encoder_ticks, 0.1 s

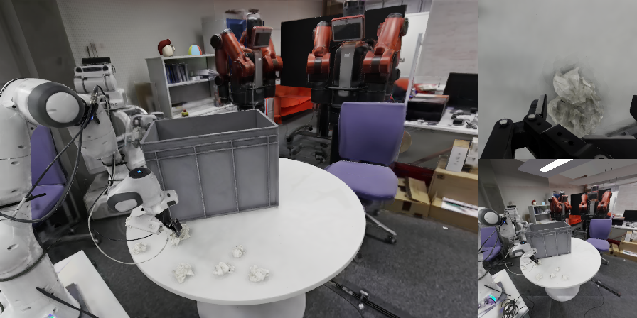R joints -7 17 20 -154 38 185 -47, 437 59 54, 21 8 -97, -34 94 1, 88. Camera 63 -768 745, 64 65 -40, 69 -72 -7
1972,2245,2276,295,2484,4156,1515,88

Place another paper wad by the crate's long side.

1942,2323,2300,333,2475,4212,1500,87
